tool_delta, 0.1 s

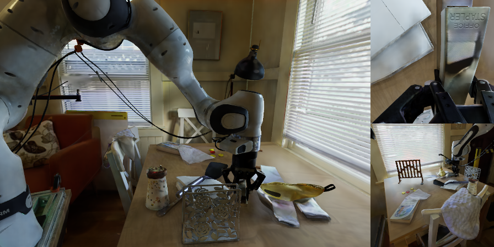R 190 368 552, -2 100 -1, 98 2 -17, 35. Camera 424, 0 21 98, 100 -1 0

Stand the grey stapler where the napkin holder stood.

R518462445499500498465
